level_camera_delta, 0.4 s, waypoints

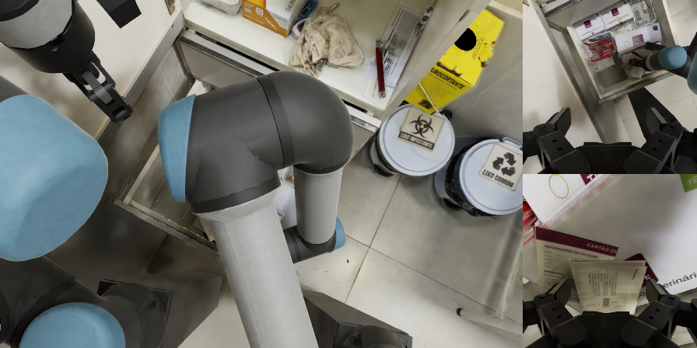R -95 1022 118, -25 97 4, 45 15 -88, 85. L -202 438 220, -1 100 3, 64 2 -77, 85. Camera 758, 0 97 23, 100 0 0

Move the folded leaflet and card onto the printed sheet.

R501494500500500500475 L500500500
